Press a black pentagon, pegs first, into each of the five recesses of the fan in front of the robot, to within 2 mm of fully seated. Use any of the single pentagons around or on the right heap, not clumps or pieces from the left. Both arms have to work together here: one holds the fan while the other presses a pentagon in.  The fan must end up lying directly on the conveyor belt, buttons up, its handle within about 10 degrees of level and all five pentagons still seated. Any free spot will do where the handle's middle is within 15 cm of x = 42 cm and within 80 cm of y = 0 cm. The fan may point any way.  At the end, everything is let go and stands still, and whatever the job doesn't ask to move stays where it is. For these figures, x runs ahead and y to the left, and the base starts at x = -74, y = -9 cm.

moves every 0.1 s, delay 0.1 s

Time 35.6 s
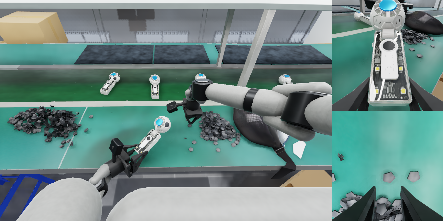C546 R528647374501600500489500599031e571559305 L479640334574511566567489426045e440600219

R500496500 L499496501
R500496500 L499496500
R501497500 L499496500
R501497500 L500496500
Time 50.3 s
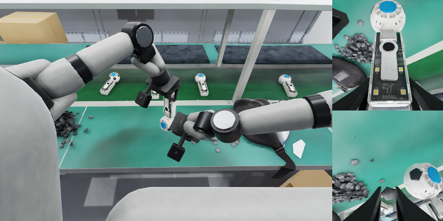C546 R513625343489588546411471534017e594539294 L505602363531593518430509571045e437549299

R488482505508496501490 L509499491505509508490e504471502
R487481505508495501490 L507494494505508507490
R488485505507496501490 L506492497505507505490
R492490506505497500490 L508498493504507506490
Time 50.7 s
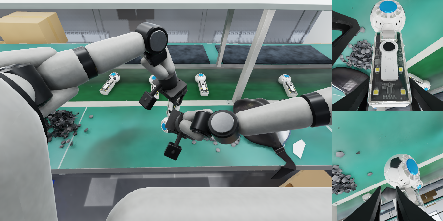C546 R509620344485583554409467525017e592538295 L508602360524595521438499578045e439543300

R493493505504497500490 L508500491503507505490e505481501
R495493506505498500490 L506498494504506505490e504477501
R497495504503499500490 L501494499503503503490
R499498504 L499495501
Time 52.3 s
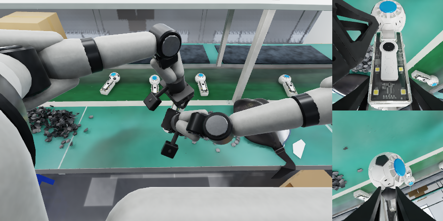C546 R506621348483579559408465520017e590539297 L512603357520595524446490584045e442535301

R500497500 L500497500
R500496500 L500497500
R500496500 L500496500
R500497500 L500496500
R500497500 L500496500
R500496500 L500497500
R500496500 L500497500
R500497500 L500497500
R500501501499499501490 L500497500
R499505502498499501490 L500497500
R501505502 L500497499
R500504501 L500497500
R499503502 L500497499
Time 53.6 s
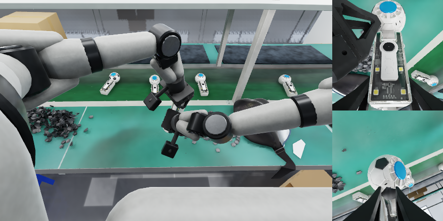C546 R506623349482579558408465519017e590540297 L512603357520595524446490584045e442535301

R498503503 L499497499
R498503504 L500497500
R498502504 L500497500
R499502504 L500496499
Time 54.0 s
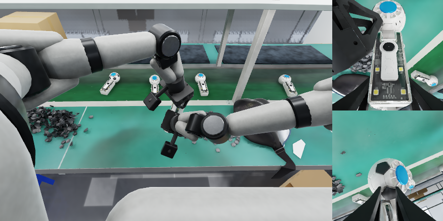C546 R505625350482580558408465519017e589542298 L512603357520595524446490584045e442535301

R499500502 L500496500
R500499502 L501496500
R502499501 L500497499
R502498501 L500497499
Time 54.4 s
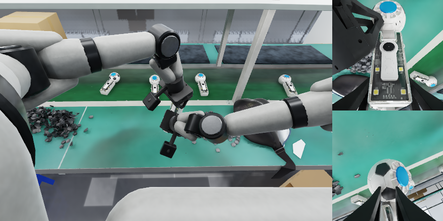C546 R504625350481580558408465519017e588543298 L511603358519595524445490583045e442535301

R502498501 L501496499
R502498501 L501496499
R502499501 L501496499
R502498501 L501496499
R502498501 L501496499
R502498501 L501496499
R501498501 L501496499
R501497500 L501496499
R501497500 L501496499
R501497499500500500514 L501496499
R500496499500500501511 L501497499
R500496499500500500508 L502496499
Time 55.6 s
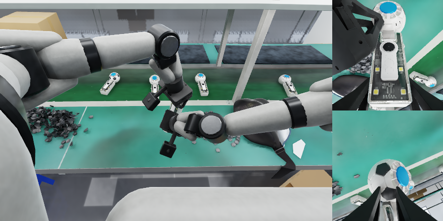C546 R504626350481580557408465519022e588543298 L511603358519595524445490583045e442535301

R499494499 L503496499
R500489494 L503496499
R501483491 L503496499e502489500
R510485488496504501500 L493496507496492494490e496492497
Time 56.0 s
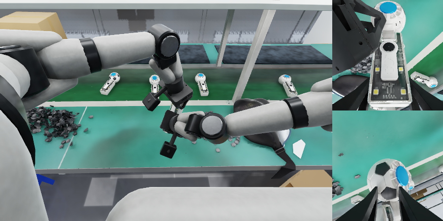C546 R504625349481580557408464519026e589542297 L512603356520595523446491584045e441535301

R517488486493509501500 L483494517493482488490
R527495486491512501500 L474497522491477486490
R535502486489513501500 L466505519489476488490
R545509487488515501506 L466507516489476488490
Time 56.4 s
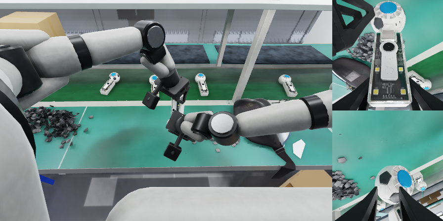C546 R512624343486585550412466533026e594539294 L510601360534593516431513571045e439535299

R547512486488515501506 L468506515490477487490
R546514488488514501500 L467508513490477487490
R545514491488514501500 L466510511489476488490
R541514495488513501500 L465513508487477488490
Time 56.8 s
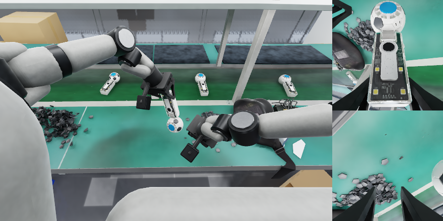C546 R531630339495593536422474556031e602538287 L501602364549586514419539544045e433539295

R540515497489514501500 L467513507487478487490
R535515499489514501500 L468515505487478487490
R530515499488513501500 L469517502486478487490
R523513501488513501500 L470517500486478487490
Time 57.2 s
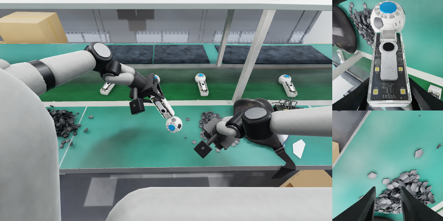C546 R545637339499597523433482572031e606538283 L493606366561578514421559516045e428542292

R519512502487513501500 L471518498486478487490
R510512501489511501500 L474518495487482489490
R503511500491509501500 L477518493489484491490
R496508497493506502500 L483512495492488494490
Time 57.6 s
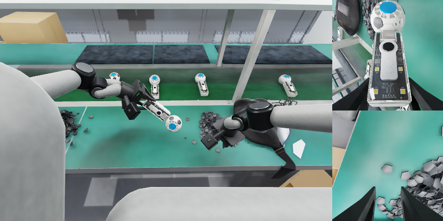C546 R555644341501600506450495587031e606542284 L485613365573566519437575480045e424546288

R498504499495504501500 L486508497495492496490
R499499499497502500500 L490503499497496499490
R497496500 L492501500
R497496499 L492501500
